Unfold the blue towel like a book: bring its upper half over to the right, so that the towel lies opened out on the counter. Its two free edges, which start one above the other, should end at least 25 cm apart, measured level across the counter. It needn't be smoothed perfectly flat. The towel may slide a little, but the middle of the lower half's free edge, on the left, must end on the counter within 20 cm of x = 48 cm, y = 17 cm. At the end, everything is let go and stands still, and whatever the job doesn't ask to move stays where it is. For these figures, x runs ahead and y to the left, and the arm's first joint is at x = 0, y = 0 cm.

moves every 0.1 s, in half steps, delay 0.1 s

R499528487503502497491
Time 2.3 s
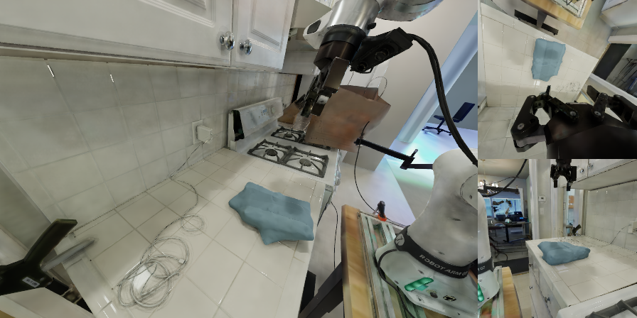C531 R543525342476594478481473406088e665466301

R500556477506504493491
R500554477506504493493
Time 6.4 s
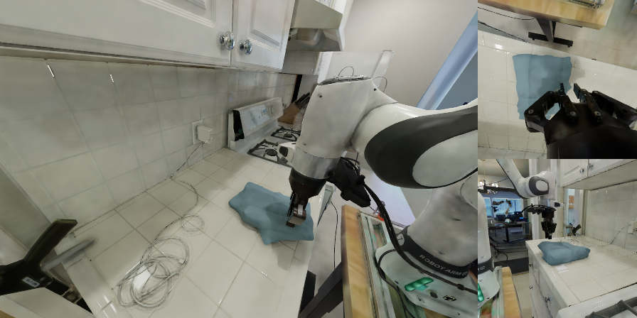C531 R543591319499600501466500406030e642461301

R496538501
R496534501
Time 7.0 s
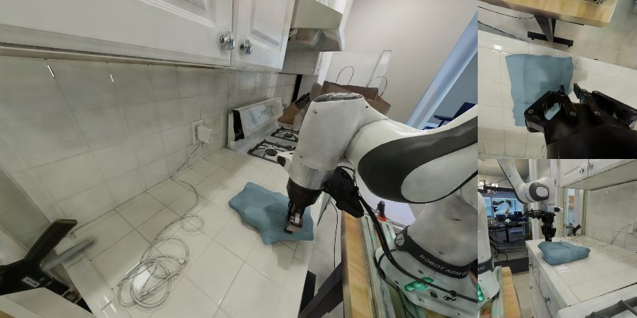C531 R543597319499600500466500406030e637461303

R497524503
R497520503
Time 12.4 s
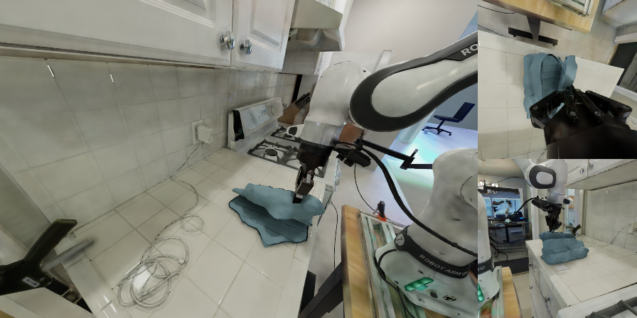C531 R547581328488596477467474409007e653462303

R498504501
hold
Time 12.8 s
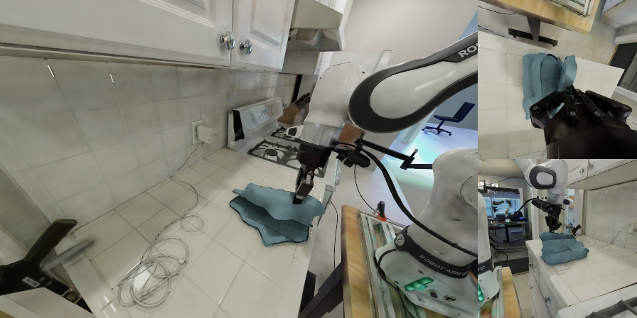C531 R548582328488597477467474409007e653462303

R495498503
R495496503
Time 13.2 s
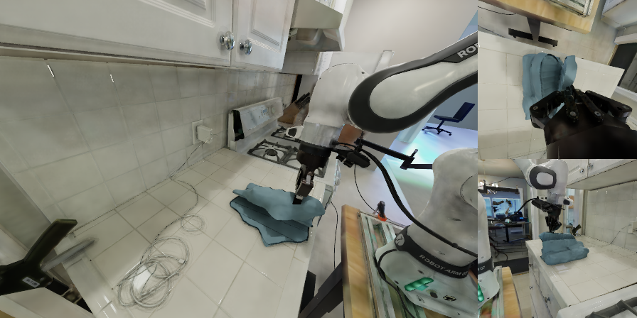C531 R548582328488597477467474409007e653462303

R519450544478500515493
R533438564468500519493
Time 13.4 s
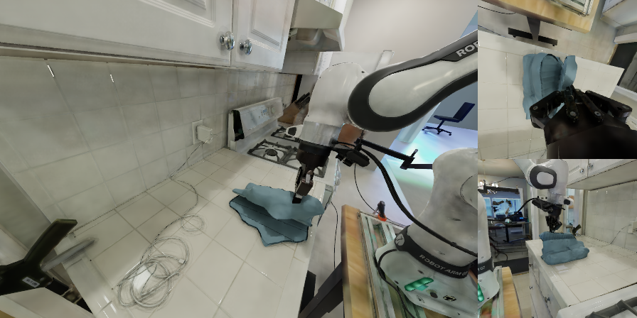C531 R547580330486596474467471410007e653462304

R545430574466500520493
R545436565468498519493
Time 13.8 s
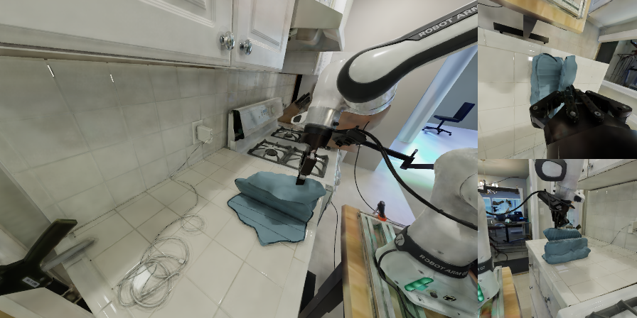C531 R553572342477589460469454416007e657463306

R544460561469496517493
R544472569469496517493
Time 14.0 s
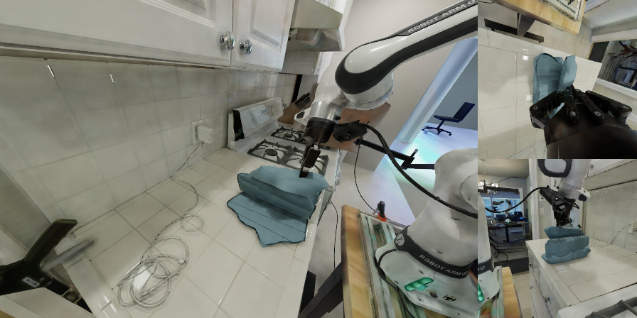C531 R556569347473584453472447420007e657463308

R544482576467496516493
R541488573469496515493
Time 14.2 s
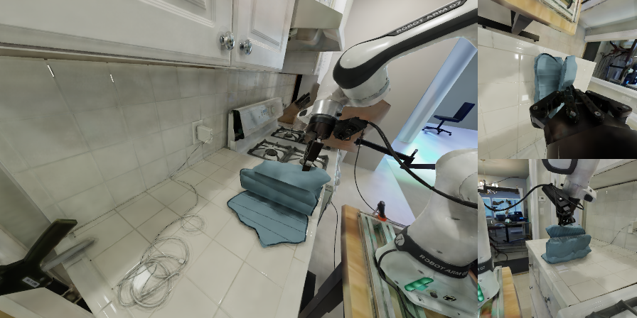C531 R560567352470579447475440424007e656463310

R541500579467496514493
R541508581467496514493
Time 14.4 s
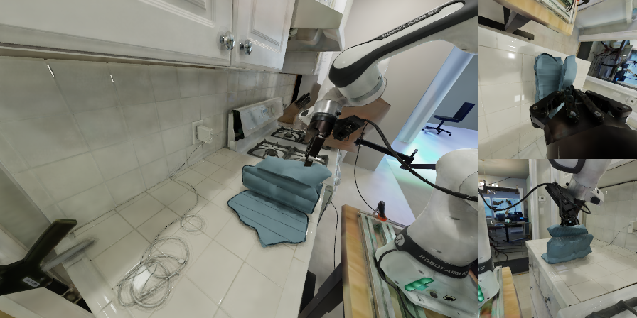C531 R563567357466574441477433429007e652462314

R540512578467496514493
R539522580467496514493
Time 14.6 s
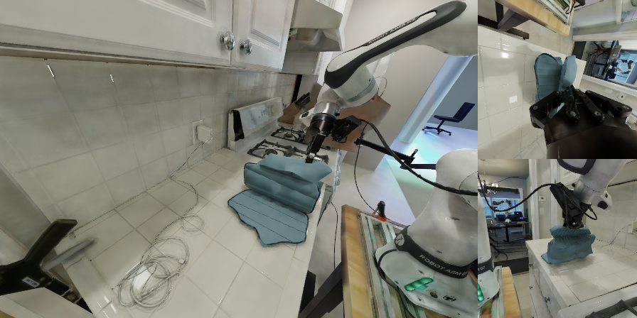C531 R566567363463567436480427435007e646462318

R540530583467496516493
R537534582469496515493
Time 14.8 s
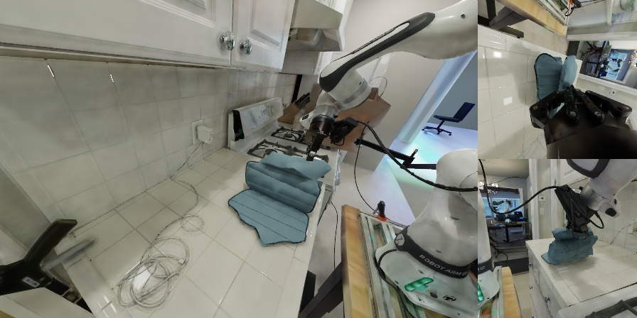C531 R569569368461561431483421441007e637463324

R537546582467496514493
R537554580467496514493
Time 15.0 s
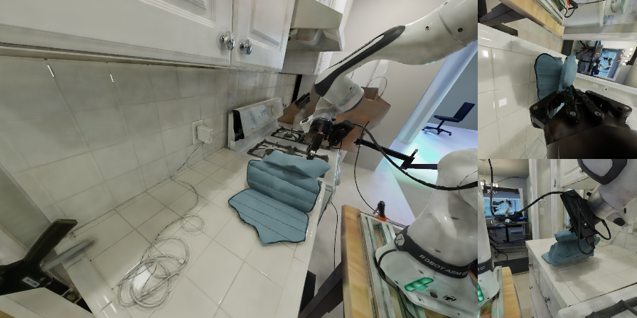C531 R572571373458554427487417446007e627465331

R533554573469496515493
R531562570469496517493
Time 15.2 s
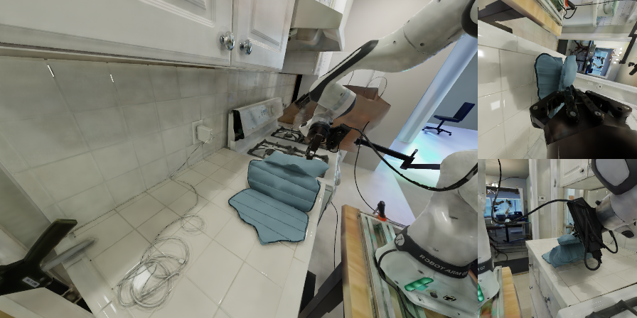C531 R574575378456547423490413453007e618470339

R530566566467494516493
R527562557469494517493
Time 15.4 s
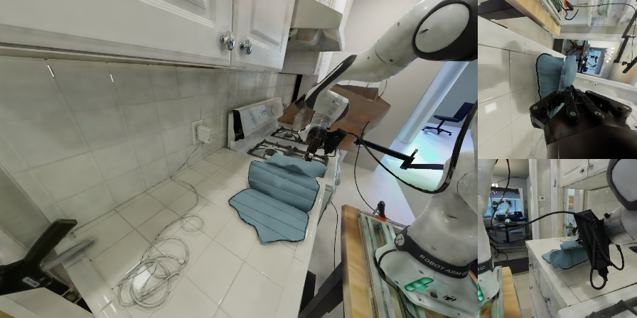C531 R576580383455540420493409459007e611477348

R522558549471496515493
R515542537476496512493
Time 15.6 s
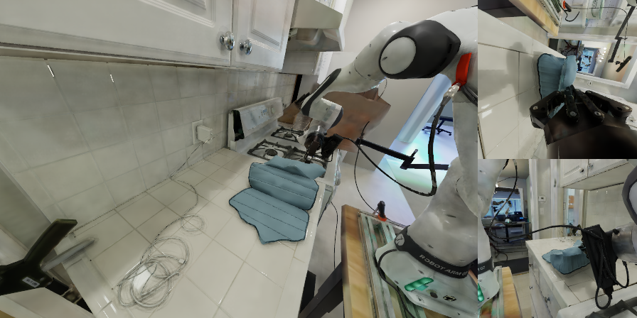C531 R578585386454533417496407465007e606484356

R511524528481496510493
R506506518488496507493
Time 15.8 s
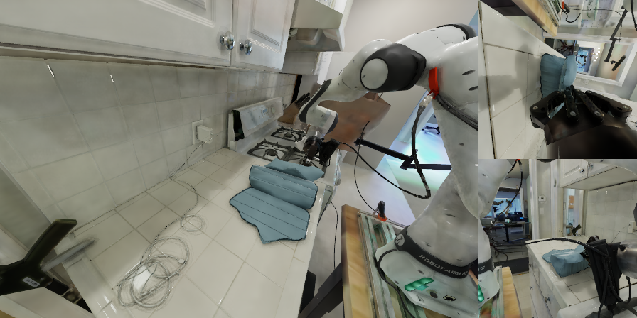C531 R579588388454527416498405470007e605490361

R503498513495498505493
R502496507497498503540
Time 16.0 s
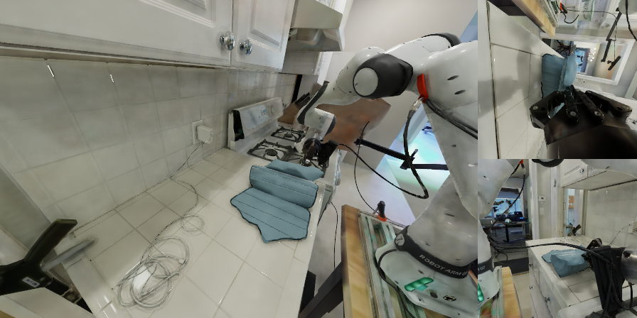C531 R580589389455526415499404472007e604492363

R501494504499500504540
R502494501497500503540
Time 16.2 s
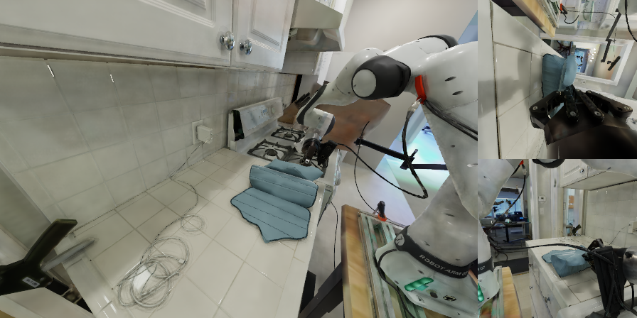C531 R579589389455526415499404471018e604493363

R504494501497500503532
R504494501497502503522
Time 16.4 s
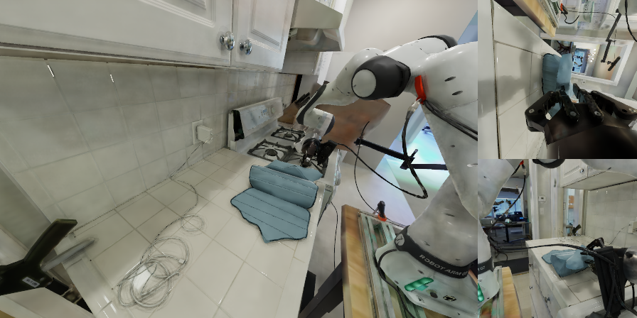C531 R579589389455526415500404471037e604493364

R504494501497502503512
R502494499
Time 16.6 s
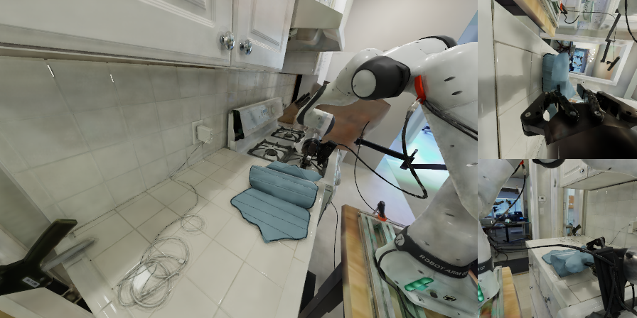C531 R580589390454525415500404472050e605493364

R501496498
hold
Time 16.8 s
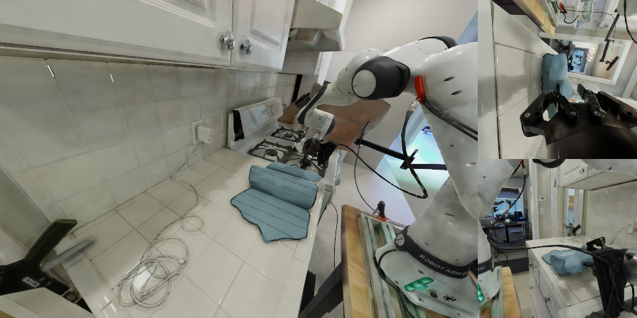C531 R580588390454524415501404472049e605493364

hold
hold
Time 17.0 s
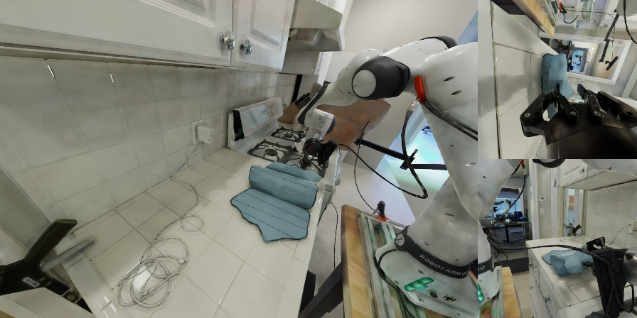C531 R580588389454524415501404473049e605493364

hold
hold
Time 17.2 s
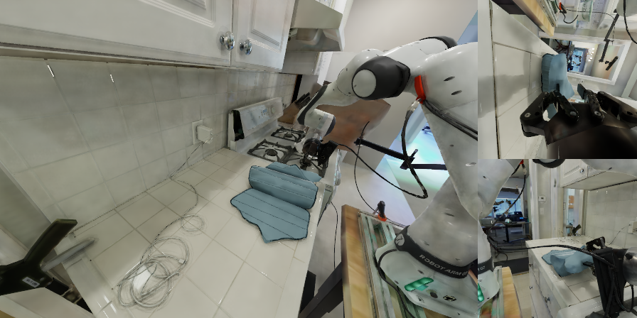C531 R580588389454524415501404473049e605493364

hold
R506496510500500500518
R511494521500500500518
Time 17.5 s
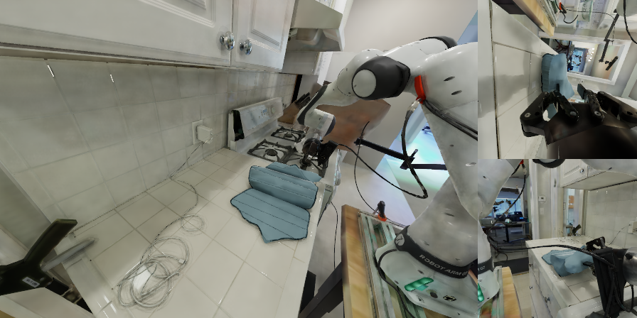C531 R580588389454524415501404473052e605493364

R522484541500500500536
R532478558501500498527
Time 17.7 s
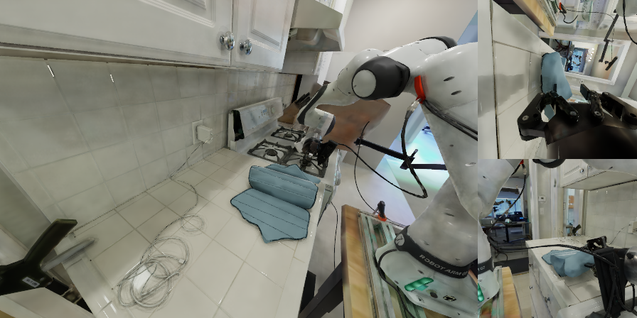C531 R580587391454524415502404472070e606494365

R539456566501500498518
R541438566499498496508
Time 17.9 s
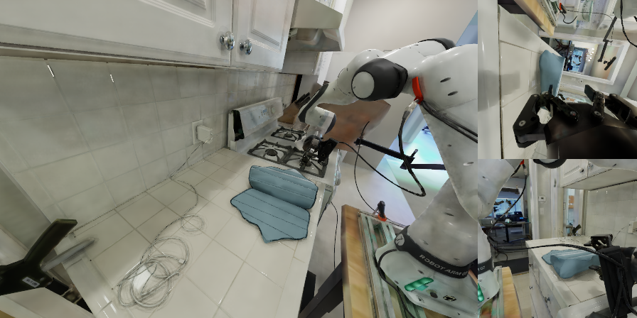C531 R582585395453524415503404472088e607494367

R534416552498498493500
R527402538498496493500
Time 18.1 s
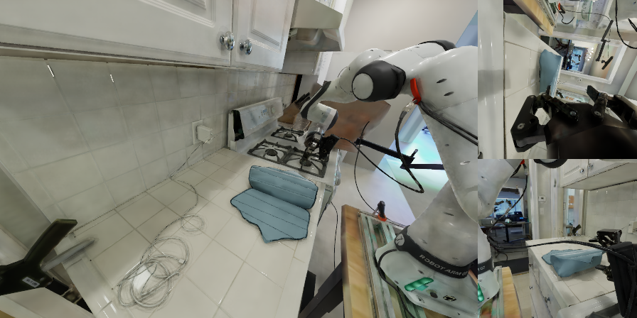C531 R584579400452523415504404472088e609495368

R519428522500496492500
R513456507500496492500
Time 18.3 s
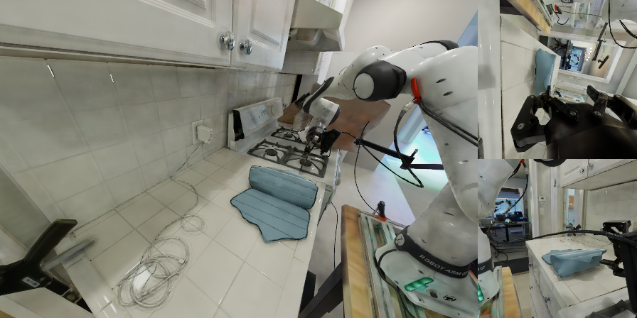C531 R586573403452522415504404472088e611494368

R511480499500498492500
R510492494498498491500
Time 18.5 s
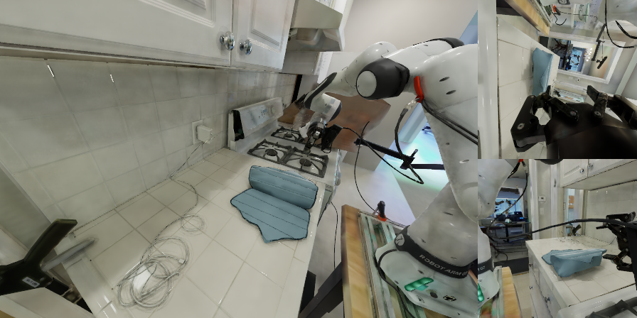C531 R586570404453523415504404472088e612493368

R510498492498498491500
R510498494498498493500
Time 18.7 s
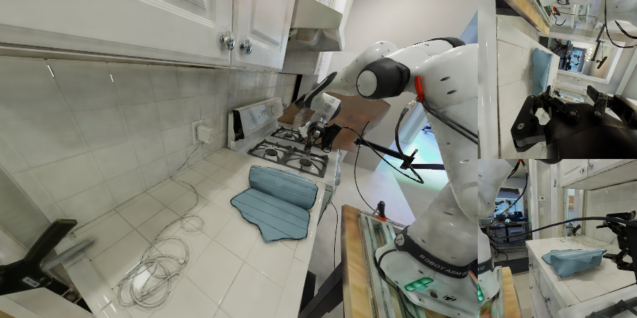C531 R586570403453523415503404472088e612493368

R505496495
R503496497
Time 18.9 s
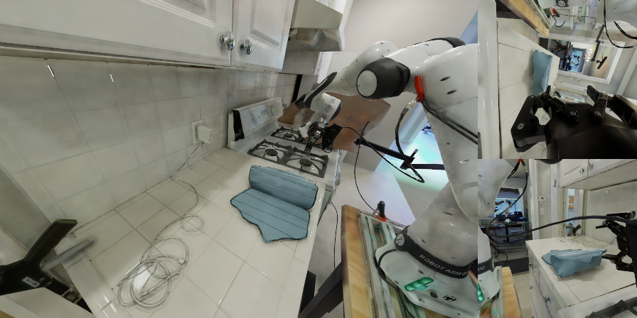C531 R587570403454524414502404473088e612493368

R501496498
R501496498
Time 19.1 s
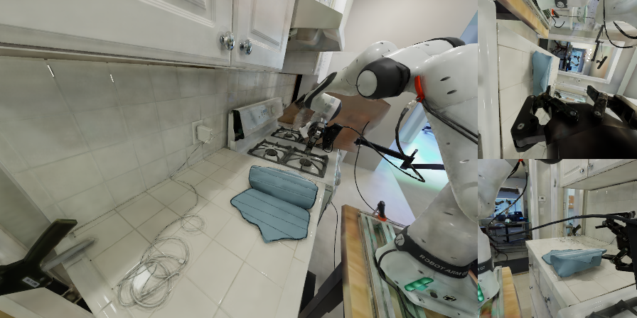C531 R587570403454524414501404473088e612493367

hold
hold
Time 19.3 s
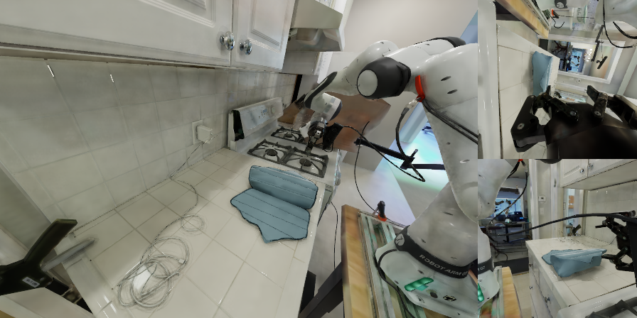C531 R587570403455524414501404473088e612493367

hold
hold
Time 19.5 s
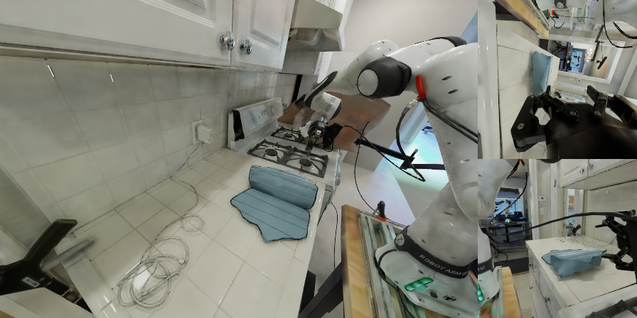C531 R587570403455524414501404472088e612492367

hold
hold
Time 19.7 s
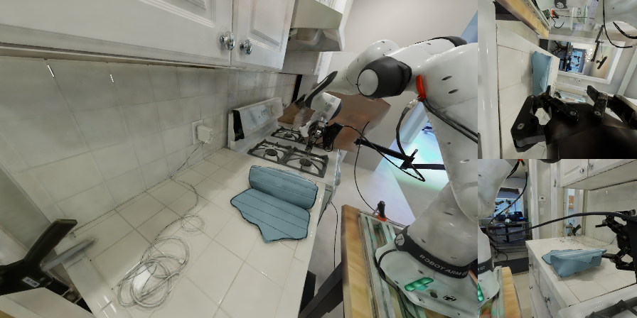C531 R587570403455524414501404473088e612492367

hold
hold
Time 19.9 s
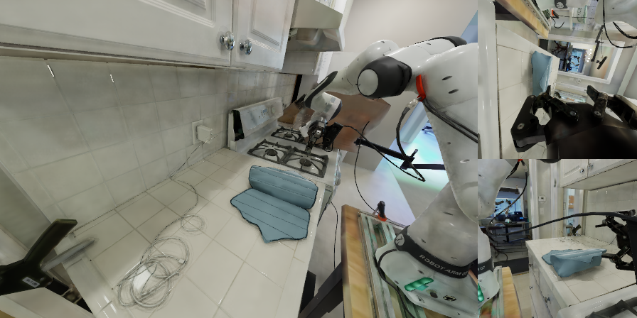C531 R587570403455524414501404473088e612492367

hold
hold
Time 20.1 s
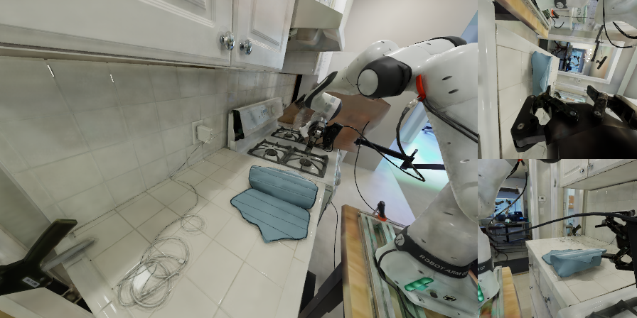C531 R587570403455524414501404473088e612492367

hold
hold
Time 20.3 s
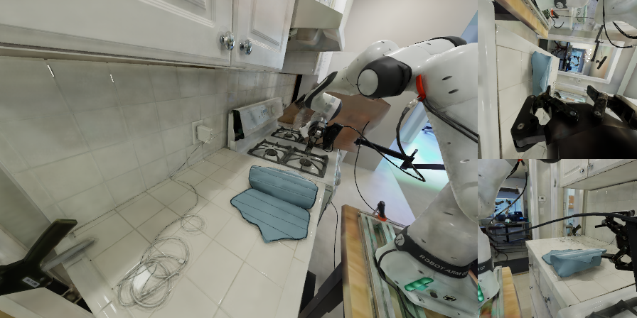C531 R587570403455524414501404473088e612492367

hold
hold
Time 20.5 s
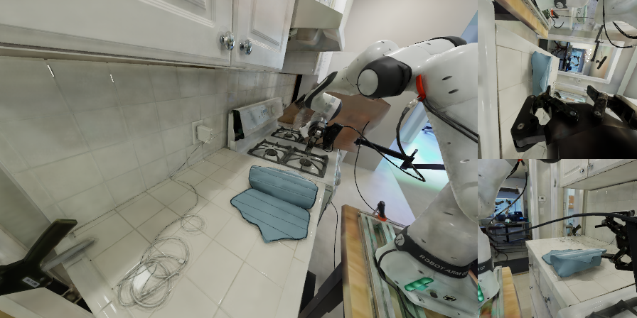C531 R587570403455524414501404473088e612492367

hold
hold
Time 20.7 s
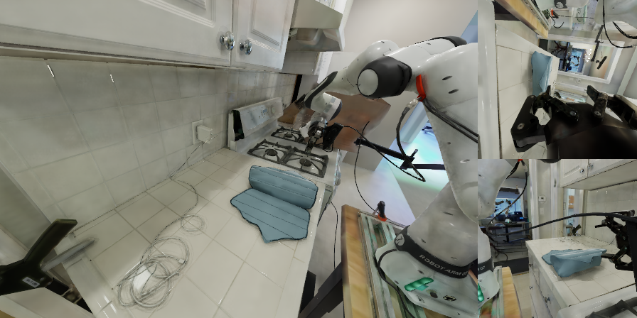C531 R587570403455524414501404473088e612492367

done
